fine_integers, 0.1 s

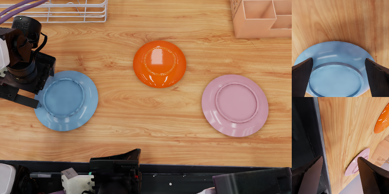R 60 50 55, 65 -3 -76, 76 1 65, 61. L 262 302 30, 9 31 -95, 97 -25 1, 84. Camera -8 14 698, 35 2 -94, 1 -100 -1
6019,4996,5490,17975,17986,6435,6060,26212,30221,3024,-23054,-17962,-3965,8440

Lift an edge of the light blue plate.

6067,4985,5612,18094,17886,6636,5974,25029,28622,2700,-23130,-17762,-3856,8440
